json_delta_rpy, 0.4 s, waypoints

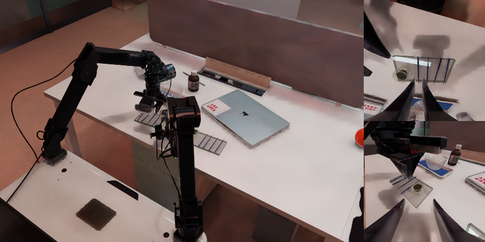R 357 29 46, 63 72 -28, 75 -66 0, 58. L 382 114 58, 0 0 -100, -18 98 0, 16. Camera -508 -617 940, 65 43 -63, 56 -83 0

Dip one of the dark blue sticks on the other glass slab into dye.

{"right": {"position": {"x": 0.4, "y": 0.4, "z": 1.7}, "rotation": {"roll": 0.2, "pitch": -0.2, "yaw": 0.0}}, "left": {"position": {"x": 9.0, "y": -3.1, "z": -12.0}, "rotation": {"roll": -1.5, "pitch": 7.8, "yaw": -1.1}, "grip": 0.17}}
